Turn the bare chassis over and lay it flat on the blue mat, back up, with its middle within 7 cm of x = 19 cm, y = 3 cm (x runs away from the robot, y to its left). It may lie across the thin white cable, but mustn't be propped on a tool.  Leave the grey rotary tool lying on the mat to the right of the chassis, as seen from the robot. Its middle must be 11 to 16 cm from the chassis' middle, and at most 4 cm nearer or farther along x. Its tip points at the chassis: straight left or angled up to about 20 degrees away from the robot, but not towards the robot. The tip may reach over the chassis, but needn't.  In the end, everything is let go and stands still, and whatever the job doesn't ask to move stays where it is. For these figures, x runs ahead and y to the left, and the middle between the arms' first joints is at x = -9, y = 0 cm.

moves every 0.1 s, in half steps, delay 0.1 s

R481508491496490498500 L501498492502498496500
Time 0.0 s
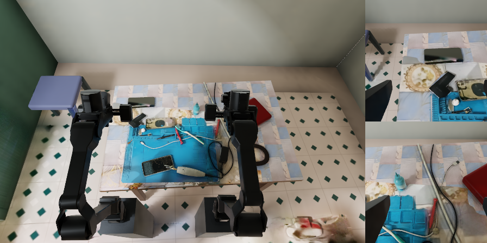C560 R547676364501566576600502498087 L435675363499563577600500500086

R462518480493480493500 L501498484503494490500
R442528470488466489500 L502496474506490484500
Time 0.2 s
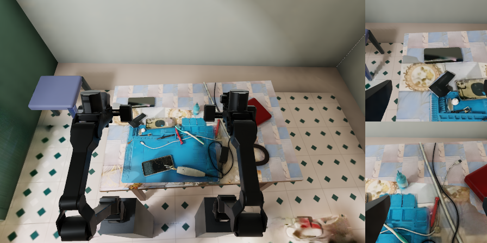C560 R543678362497568574600501504087 L435675362499563578600498503086

R433532464486460488500 L503492469508488480500
R417542455485448486500 L506490459511488473500
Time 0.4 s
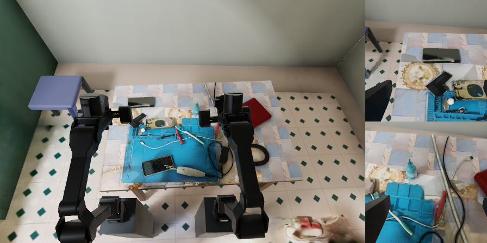C560 R536681359489571569598497518087 L435674359500561579599491507086

R407548450484442484500 L507490454511486470500
R402548447487436485500 L504490451511484468500
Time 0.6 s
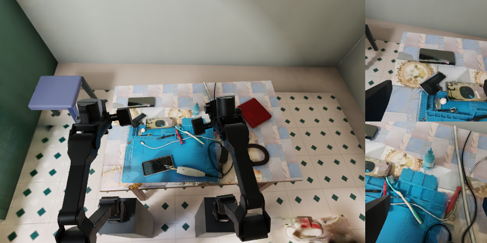C560 R527685354480576562592493538087 L436673354502557582597480511086

R403550448487436485500 L504488451511484468500
R404550450487436485500 L503488452511484468500
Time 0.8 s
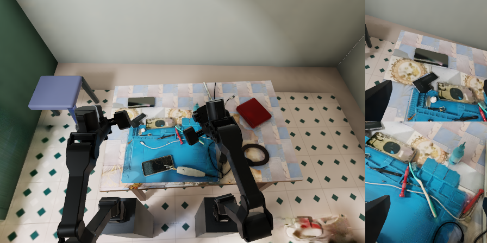C560 R517690349471579553581491558087 L436672349503554584594469517086

R406552449487434485500 L506488452510486466500
R407554450488434486500 L504488451510488466500
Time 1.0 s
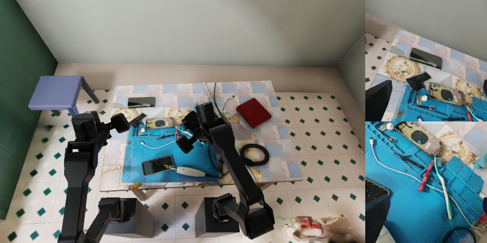C560 R507695343464583542565490575087 L437670344504550586589458520086

R407556450489434488500 L506490449510488466500
R408558449490436490500 L506490449510488466500
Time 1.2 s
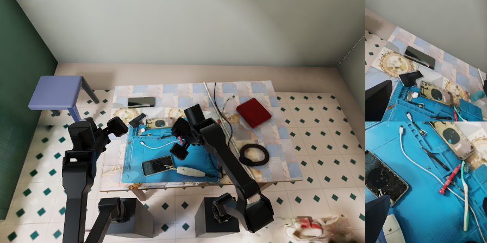C560 R498701338459586530546491589087 L438669339506546588582447522086

R410560451492436489500 L506490449509488467500
R411564453490436490500 L503490456509490471500
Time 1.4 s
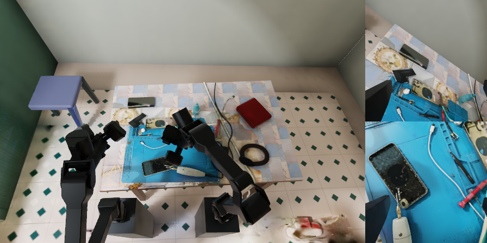C560 R488707333457589517524493597087 L438668334507543590574437524086

R409568454490436490500 L505492462509492474500
R424566461491444491500 L504494471505494479500
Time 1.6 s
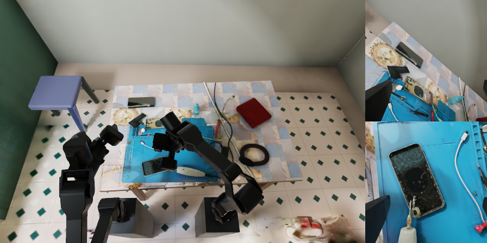C560 R479714329458591504502497600087 L439667331508539592568430524086

R434562468494452495500 L503494476504496485500
R453556479493464497500 L501496487501496492500
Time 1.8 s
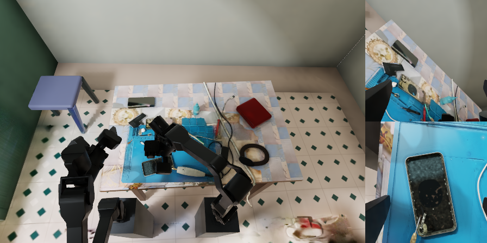C560 R473721325460592494485499599087 L439666327508536593563426524086

R465552485493470497500 L501498494
R484530494496484498500
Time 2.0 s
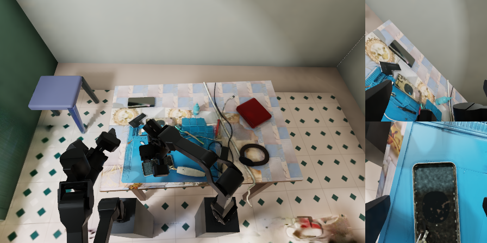C560 R469727323462592488474502597087 L439666327508536593561425524086

R494508499
R500496503
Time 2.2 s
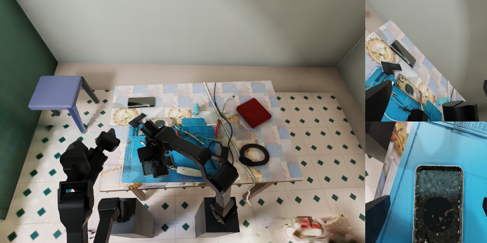C560 R468728323463592486471503596087 L439666327507536593561425524086

hold
hold
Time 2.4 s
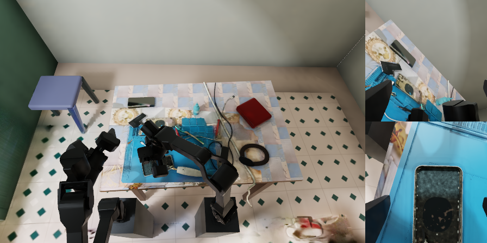C560 R468728323463592486471503596087 L439666327508536593561425524086

hold
R498520504
R496542508
R491560504
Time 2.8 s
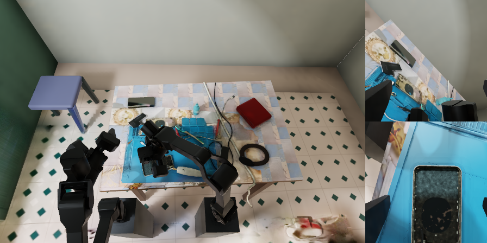C560 R468731324462592487472502596087 L439666327508536593561425524086

R486562500
R483554497
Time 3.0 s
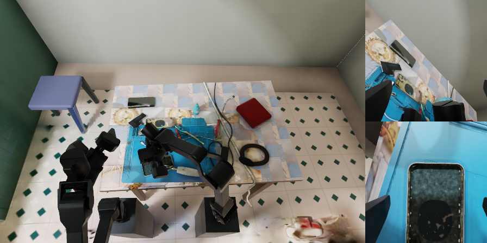C560 R467738324462592486471502596087 L439666327508536593561425524086

R484546494
R488532496
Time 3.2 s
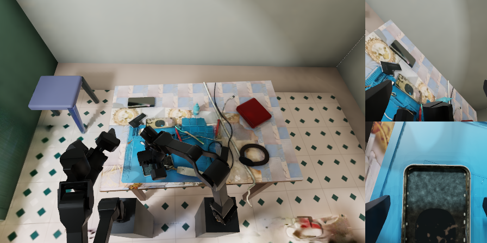C560 R465742323462592486471502596087 L439666327508536593561425524086

R493520497
R497508500500502500473
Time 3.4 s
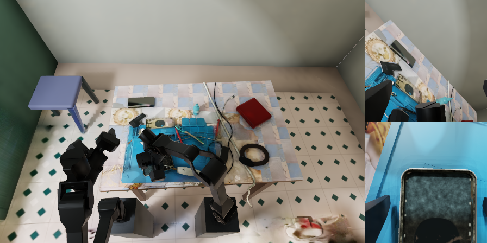C560 R464744323462592486471502596087 L439666327507535593561425524086

R500504500500502500473
R502504499500500500486
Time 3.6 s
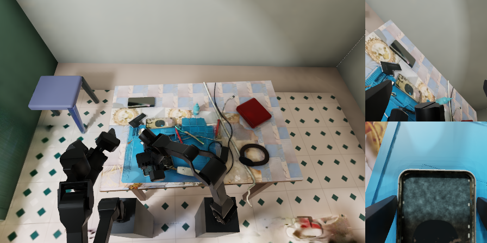C560 R464744323462592487472502596068 L439666327507535593561425524086

R503504498500500500493
R502504496499500498493
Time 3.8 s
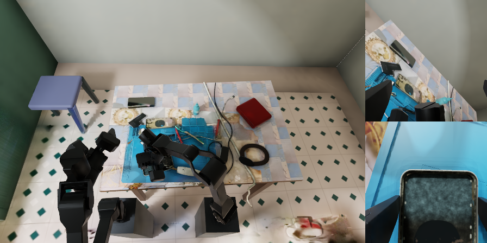C560 R464744323461591487472502596068 L439666327507535593561425524086

R502504499499500498493
hold
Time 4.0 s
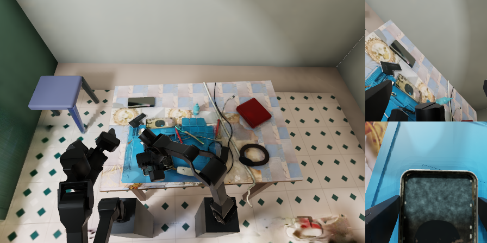C560 R464744323462591487472502596068 L439666327508535593561425524086

hold
hold
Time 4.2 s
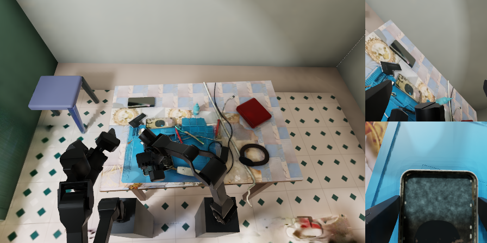C560 R464744323461591487472502596068 L439666327508535593561425524086

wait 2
R498496511
R495492521
R492492530
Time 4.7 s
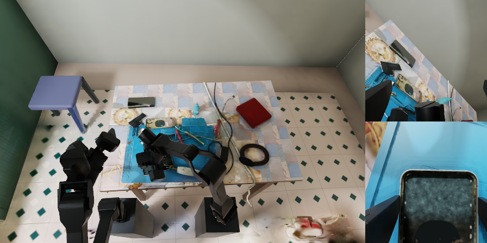C560 R463744325462592486472503596068 L439666327508535593561425524086

R488492535
R494470523501506502490
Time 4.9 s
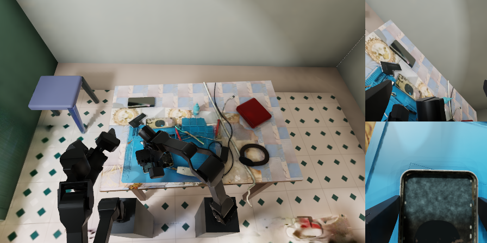C560 R463744328463592487472503596068 L439666327508535593561425524086

R501446512501510504490
R510426508501526512490
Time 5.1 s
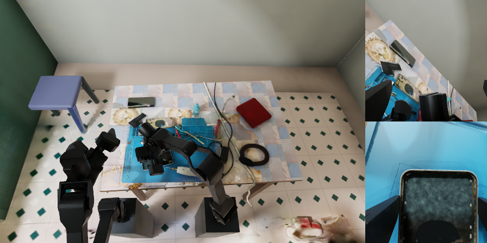C560 R463740329462592488475503597068 L439666327508535593561425524086

R517418510500540517490
R525414512496558525490
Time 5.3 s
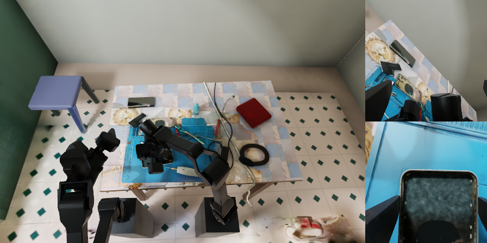C560 R465732330456589494488501599067 L439666327508535593561425524086

R529412514495566531490
R529418514492570537490
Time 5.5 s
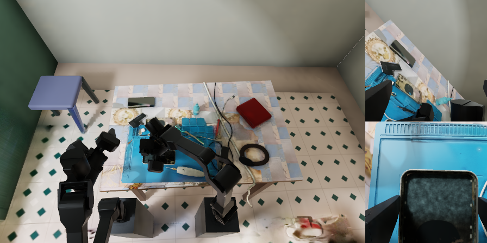C560 R468723332447585503511503599067 L439666327508535593561425524086

R528424512488568542490
R527430511484566548490
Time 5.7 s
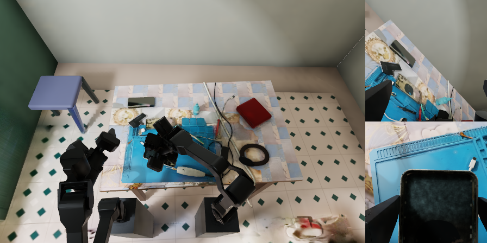C560 R471716333438577515534509594067 L439666327508535593561425524086

R526430509482562551490
R523434508480558555490 L509502496502506496500
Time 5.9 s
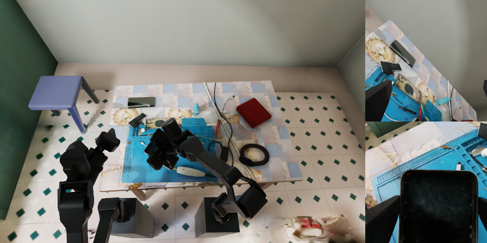C560 R473709334430567526552522583067 L439666327508535593561425524086

R522436507480554558490 L521506492503508493500
R521438505477546565490 L535510488504514488500
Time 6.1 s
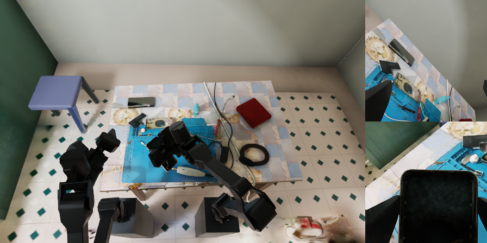C560 R475703335424555536561539569067 L442666326513534593561423520086

R519438503475542569490 L540512484504518485500
R520440501473534570490 L549516480503524481500
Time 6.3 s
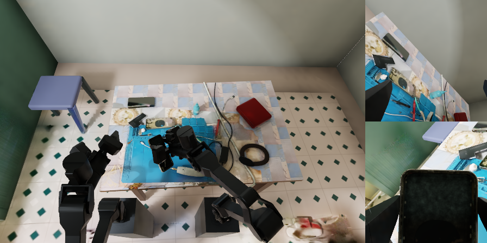C560 R478697335419539544559558556067 L445667324518532593557420516086

R517440500473528573490 L559518476503528476500
R516442499472518576490 L560518475500530476500
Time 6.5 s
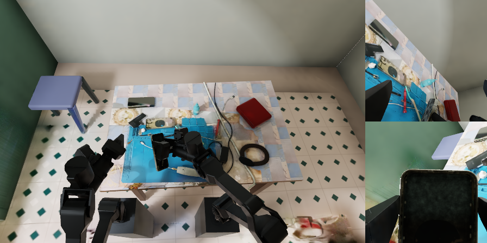C560 R479692336417524550548576544067 L451669322530529591553416510086

R514442495472512578490 L560516475500530476500
R513444494469502578490 L560516475498530477500
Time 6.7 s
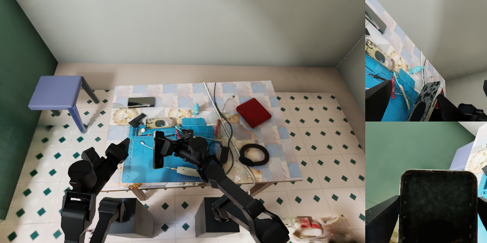C560 R481687335415506553527590533067 L457671319542526587546412504086

R509446491472496578490 L560516475497532478500
R507452493475490569490 L553516478496528481500
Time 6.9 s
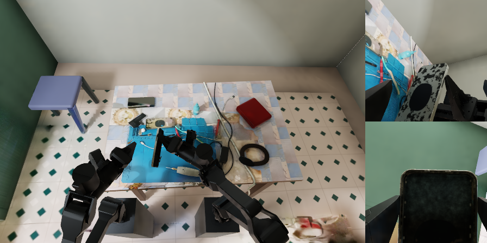C560 R481682335416489552502597523067 L463672317552523582539408501086

R506460491480486558490 L547514480496524483500
R505468494485486542490 L534510486496518488500
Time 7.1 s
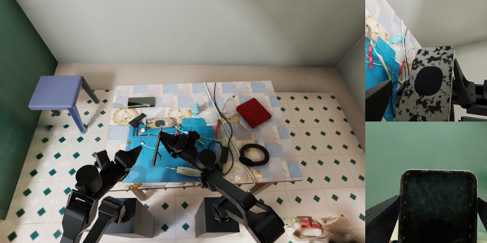C560 R482678334418475551480597515067 L468674315562521576534406498086

R503476493490486534504 L526508489498514490500
R499486496494492519500 L514504492499508496500
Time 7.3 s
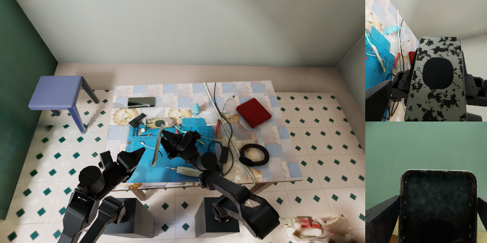C560 R482675334419468548469594510067 L471675314566519572530405497086

R500494497497498507490 L503502498
R500496500
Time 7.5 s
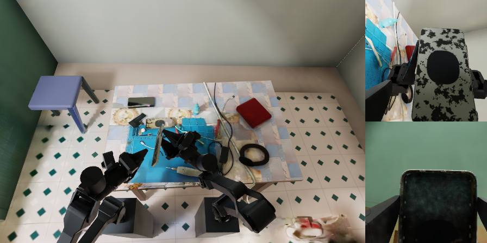C560 R482675333419467548466594508067 L471675314566519572529404498086

R502494499
R500496500
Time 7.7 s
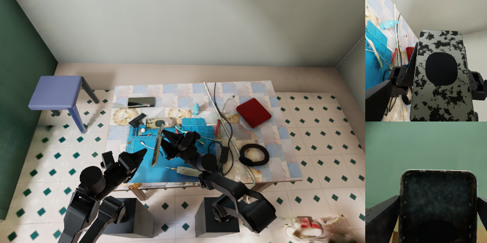C560 R482675333419466548466594508067 L471675314566519572529404498086

R500496500503500500504
R500496500503498500490
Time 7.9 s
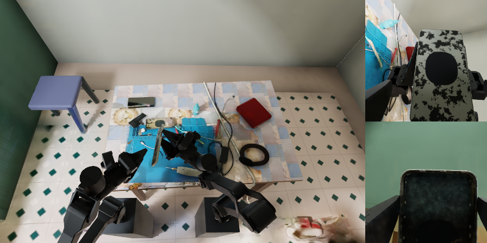C560 R482675333419466548466594509067 L471675313567519572529404498086

R499500498500498500493
R500498500500500500493
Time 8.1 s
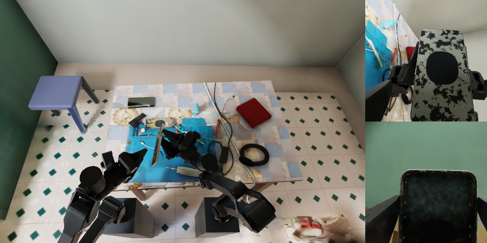C560 R482675333419466547466594509067 L471675313567519572529404498086

R500498500500500500493
hold
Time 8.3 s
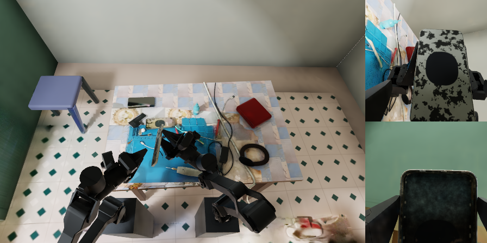C560 R482675333419466547466594509067 L471675313567519572529404498086

hold
hold
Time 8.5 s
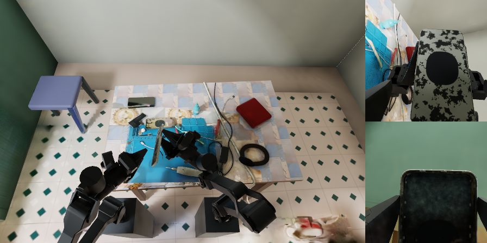C560 R482675333419466547466594509067 L471675313567519572529404498086

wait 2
L520502508503506500500
L539498514507512503500
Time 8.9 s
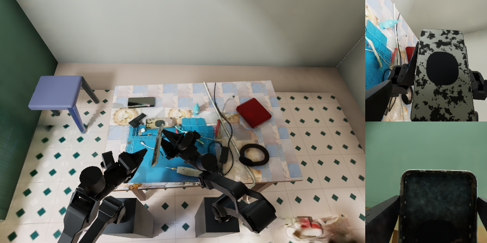C560 R482674333419466547466594509067 L472675314568518571529404497086

L545502522507510503500
L540504526504506502500
